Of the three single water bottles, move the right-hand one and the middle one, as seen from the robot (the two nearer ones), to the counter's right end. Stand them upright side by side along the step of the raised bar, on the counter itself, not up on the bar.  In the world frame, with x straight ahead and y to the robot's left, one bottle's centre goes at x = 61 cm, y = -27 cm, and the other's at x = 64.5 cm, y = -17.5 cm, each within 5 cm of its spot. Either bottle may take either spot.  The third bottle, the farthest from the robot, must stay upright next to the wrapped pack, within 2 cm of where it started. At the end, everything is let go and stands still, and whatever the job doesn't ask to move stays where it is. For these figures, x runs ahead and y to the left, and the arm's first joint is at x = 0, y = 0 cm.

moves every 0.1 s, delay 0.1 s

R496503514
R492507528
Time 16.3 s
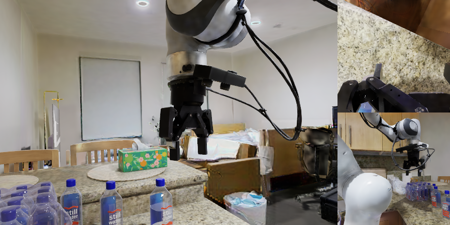C499 R511526369501600495429498429088e600454293

R488509541501500500500
R486510551
R484509555501500500500
R484509556
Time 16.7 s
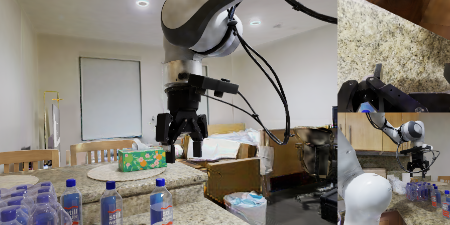C499 R508530379500600496429497430088e594451298

R484508556
R484508556502500499500
R484507556
R484507556
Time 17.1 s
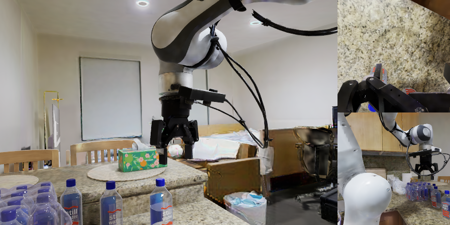C499 R504533393500600497428498431088e586448308

R484507556
R484508557
R484508557502499500500
R484508557
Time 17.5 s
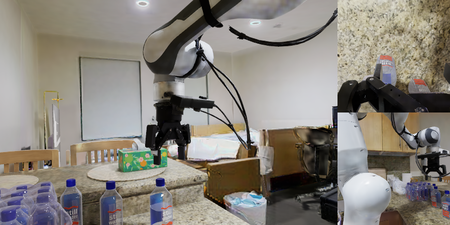C499 R500536407500600497428498431088e577447318

R485507554
R489505543
R490503538
R491502533
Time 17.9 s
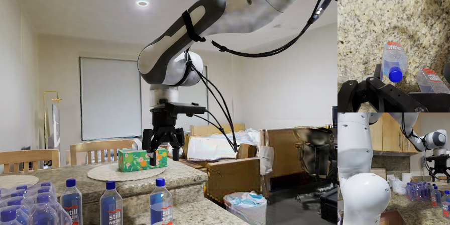C499 R496539418500600498427499431088e570448327

R492501531
R493500528502499500500
R494500525
R495499522
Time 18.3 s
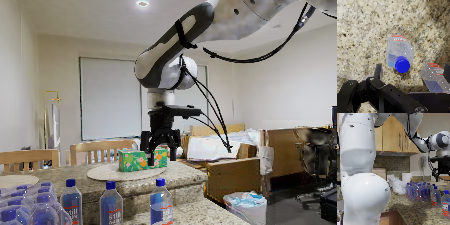C499 R494540425500600498427499431088e566449331

R496499520
R497499519
R497499518
R497499518
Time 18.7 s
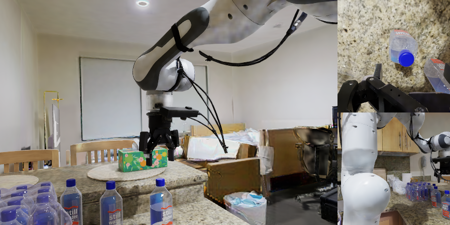C499 R493541428500600499427499431088e564450334

R498498515
R499498512
R500497509
R500496508
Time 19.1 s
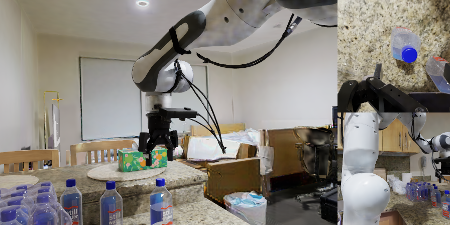C499 R493542430501600499427500431088e563451335

R500496507
R501496507
R501497506
R501499504
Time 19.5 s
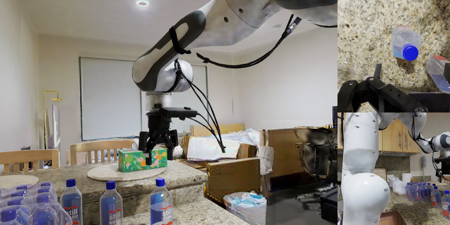C499 R493541431500600499428500431088e563451336

R500500502
hold
hold
hold
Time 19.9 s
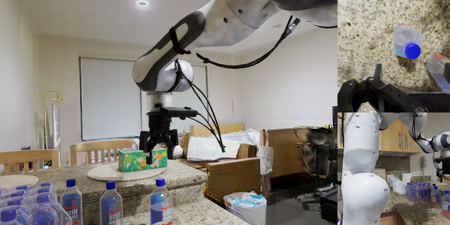C499 R493541432500600500428500431088e562451336

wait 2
R500512496501501500491
R500522493501501500491
R500529490501501500493
R500530488
R500524489
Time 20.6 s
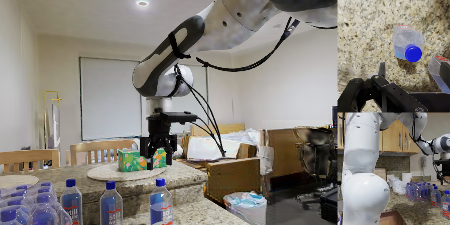C499 R492547431500600500428500430079e562451337

R501519491501501500483
R501515493501502500483
R501514495501502500485
R501513495
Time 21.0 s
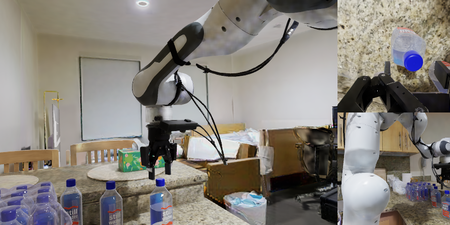C499 R493551430500600499429500430061e561451337

R500513495
R500513495
R500510495
R500509495501502500495
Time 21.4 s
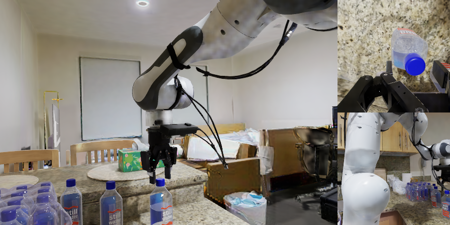C499 R493554430501600500429500430061e561452338

R500508495501502500495
R500506495
R500505495
R500503496
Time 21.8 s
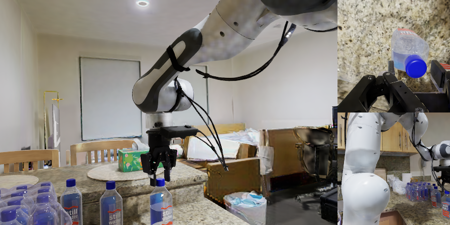C499 R493555430501600499429500430056e561452338

R500503496
R501502496
R501501496
R501499497
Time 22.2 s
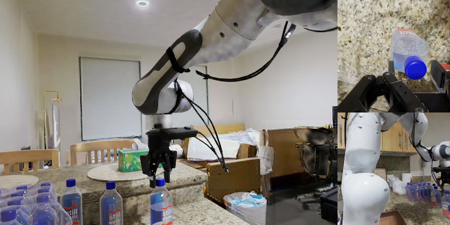C499 R492557429501600500428501431056e560452338

R502498498
R502497498
R502497498
R502497499
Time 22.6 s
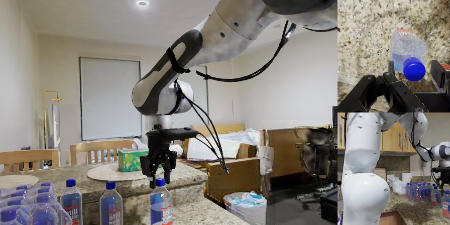C499 R492557429501600500427501431056e561452337

hold
hold
hold
hold
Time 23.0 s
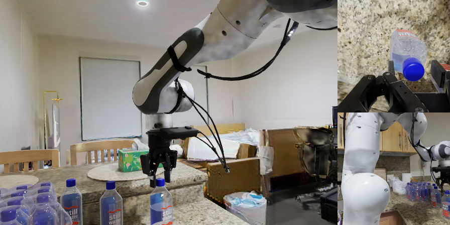C499 R493556428500600501427501431056e561451337

hold
R500501501500500500460
R500501501500500500460
R500501501500500500460
R500501501500500500460
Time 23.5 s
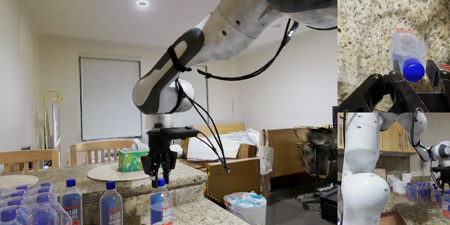C499 R493556428500600501427501431033e561451337

R499501501500500500467
R499501501500500500471
R499501501500500500471
R499501501500500500471
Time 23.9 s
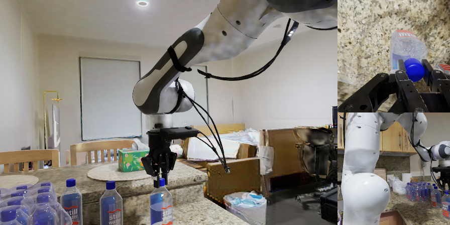C499 R493556428500600501427501431029e561451337

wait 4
R499486501
R499471501
R499471501
R500473499
R501478497
R502483496
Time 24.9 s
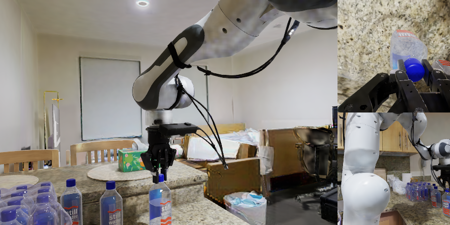C499 R492552430500600502427501431029e562451336

R502485496
R502486496
R502487497
R501491498
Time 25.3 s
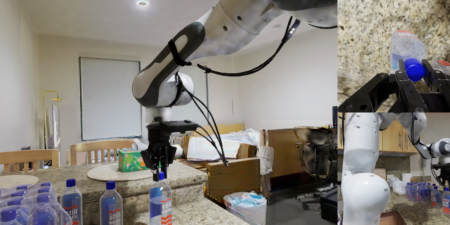C499 R492550429500600501427501431029e562451336

R501495499
hold
R500502500
R500503500
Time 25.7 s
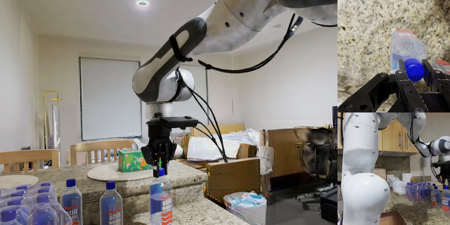C499 R493548428500600500427501431029e563451335

R499503500
R499503500
R500503500
R500503501
R500503501
R500502501
R500502501
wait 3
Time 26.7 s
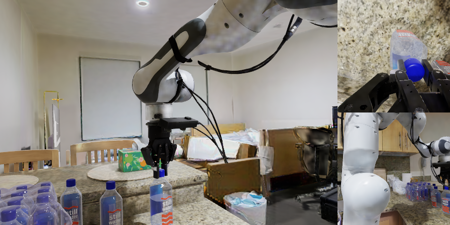C499 R493549428501600500427501431029e563451336

hold
R507499513
R515499526
R521499538
R524499546
R524499549
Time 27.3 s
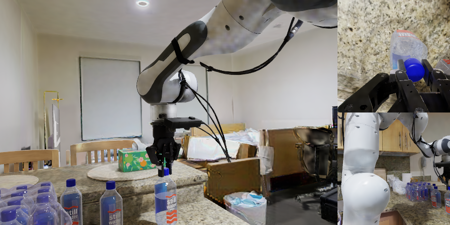C499 R499549435501600501426501433029e562451338

R522500548499497501490
R521499546499497501490
R520499545498497501490
R519498543497498501490
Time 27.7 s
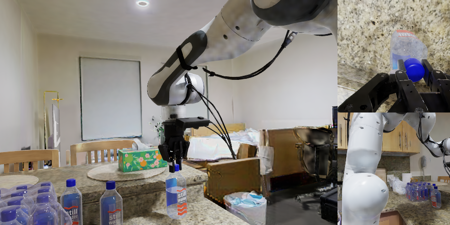C499 R508549449502600503427503432029e561454344

R519499543497498502490
R518499544497498502490
R518500543497498503490
R511500532497498503490
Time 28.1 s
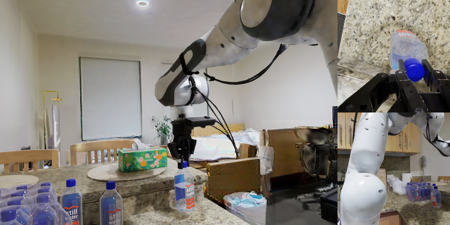C499 R515549461502600502427503432029e559457350

R507504527497498503490
R504508522497497502490
R503509520497497502490
R503510518498498502490
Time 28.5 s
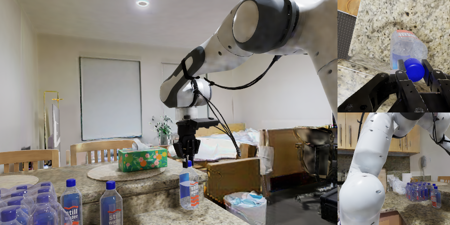C499 R519551468502600502427503432029e558460356

R503508516498498503490
R502506514498498503490
R501504513498498503490
R500502511498498503490
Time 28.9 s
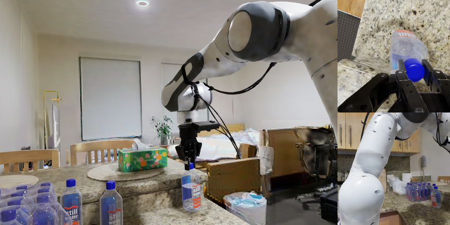C499 R521554471503600501427503431029e557462359

R498504508498498503490
R497506505498499503490
R497507503498499503490
R497504503499499503490
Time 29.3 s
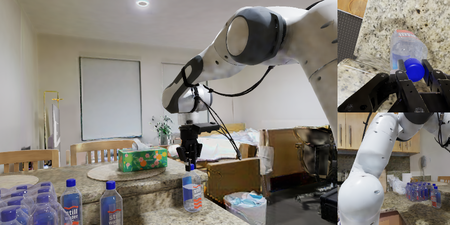C499 R522556473503600501427503431029e557463360

R496502503499499504490
R496502503499499504490
R497501503499499504490
R497501503499498503490
R497501503499498503490
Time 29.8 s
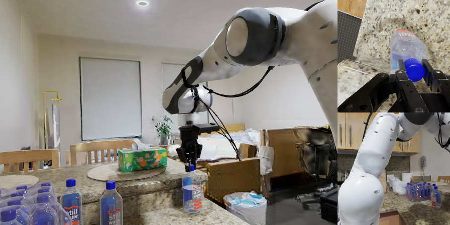C499 R522556473502600501427502431029e557463361

R497501503499499503490
R497501503
R498501502
R498501501
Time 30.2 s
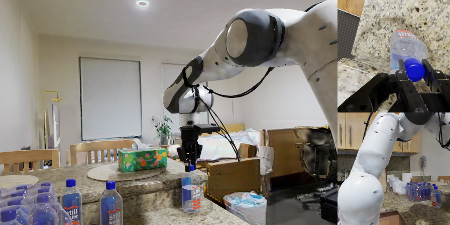C499 R521556474500600500428500431029e557463361

R498501499
R499501498
R500501498
hold
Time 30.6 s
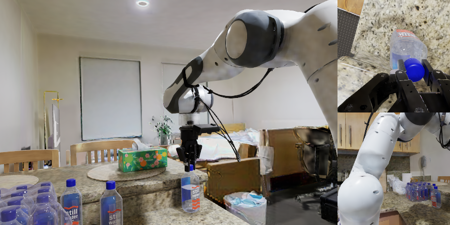C499 R521556474499600500428500431029e557464361

hold
R500501498
R500501498
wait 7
R501501499500500499515
R501501499500500499515
R501501499500500499515
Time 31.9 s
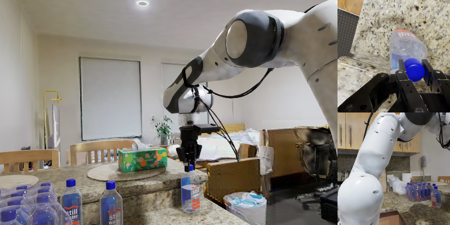C499 R521556473499600500428499430036e557464361

R501500500501500500508
R501499502
R502499502
R502499502
R502499502
R501499502
R501499502
R501499501
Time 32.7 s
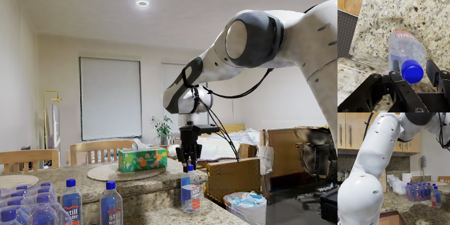C499 R521556473499600499428499430044e557464361

R501484500501500500522
R501470499500500499522
R487459488500500499540
R473454476499500499531
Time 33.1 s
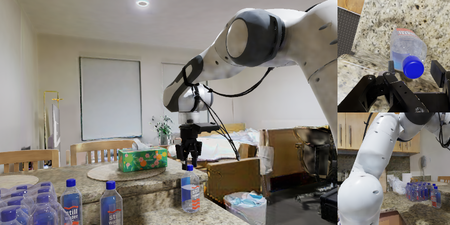C499 R520552474499600502428501430066e557463360

R462466467498500499522
R456479462498500499512
R458492462
R471499470497500498500
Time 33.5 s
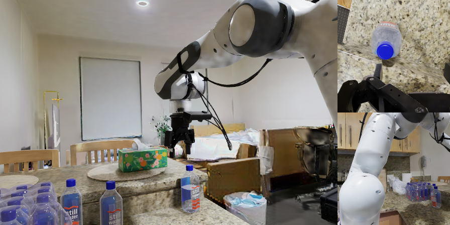C499 R508543467499600502428501430088e556460356

R474502469497500498500
R474501469
R469499465
R475498469
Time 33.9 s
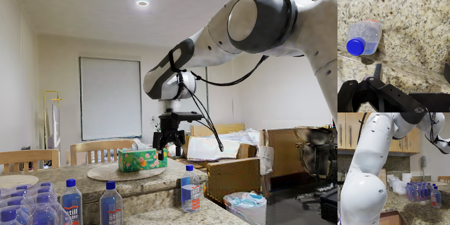C499 R498544460499600501428500430088e554460353

R473497468
R472498468
R468498466
R475499471
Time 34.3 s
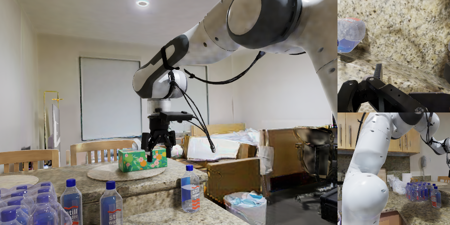C499 R489543452499600501428500430088e553459351

R473499471
R472499470
R468499468
R474499473
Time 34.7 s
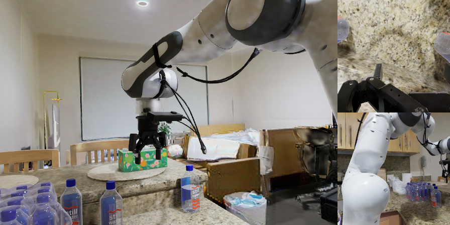C499 R479544445500600500428500430088e551459349

R473499472
R472499472
R469499470
R474498475
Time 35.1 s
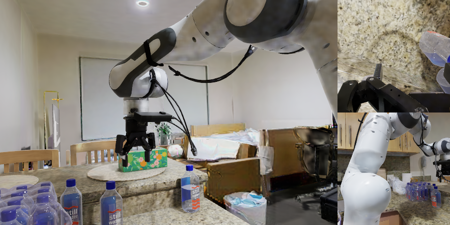C499 R470544437500600500428500430088e549459347

R476498478
R479498482
R481498485
R483498487
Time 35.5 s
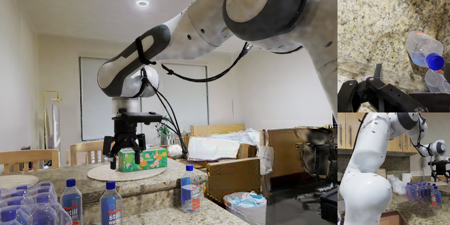C499 R463544431500600500428500430088e548459346

R484498490
R486498492
R487499493
R488499494
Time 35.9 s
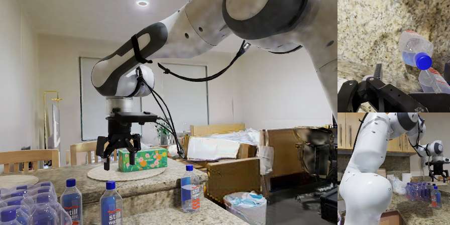C499 R460543428499600500428500430088e547459345

R488500495
R488500495
R489500496
R491501498
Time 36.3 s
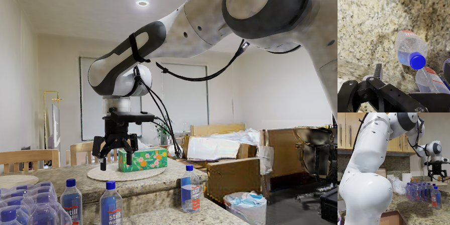C499 R458543426499600500428500430088e546459345

R493501500
R494501501
R494501501
R494501501
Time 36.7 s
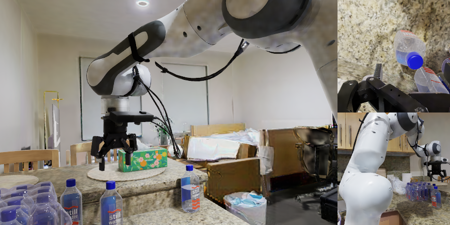C499 R458543426499600500428500430088e546459345

R495501501
R497501500
hold
hold
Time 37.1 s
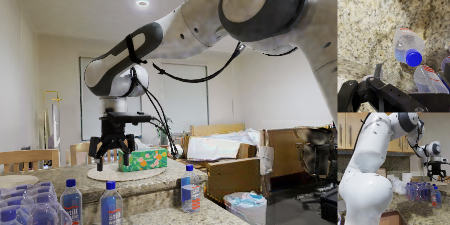C499 R456544426500600500428500430088e545460346

R502499499
R502499499
hold
hold
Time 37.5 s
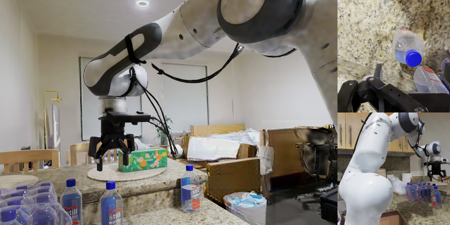C499 R456543426500600500428500430088e544460346

hold
R498510498500501500491
R496518497501501500491
R494524496501501500493
R493525497
R494523499501500501483
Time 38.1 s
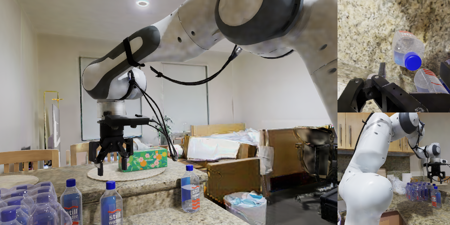C499 R455548425502600499428501431079e543461347

R496520501502500502483
R497516502502500502485
R498514501502500502500
R498513501
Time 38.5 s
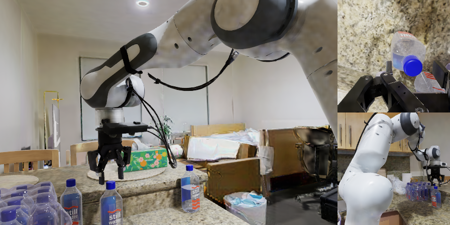C499 R455552425503600499428501431061e542462347

R498513501502500503500
R498511501502500503500
R499510500502500502495
R499509500501500502495
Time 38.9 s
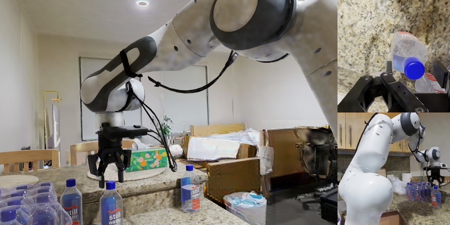C499 R455555425502600499428501431061e542462348

R498507501
R498506501
R498505501502500503500
R498504501502500503500
